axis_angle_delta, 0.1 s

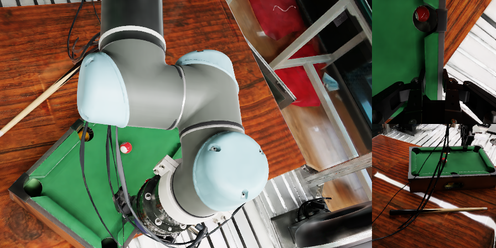R 758 -140 75, 0 0 -100, 84 55 0, 30. Camera 794 -357 762, -25 50 -83, 37 84 39

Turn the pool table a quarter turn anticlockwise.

position: -0.3 3.3 0.8; rotation: 0.00 -0.01 1.00 8.5; gripper: 0.0
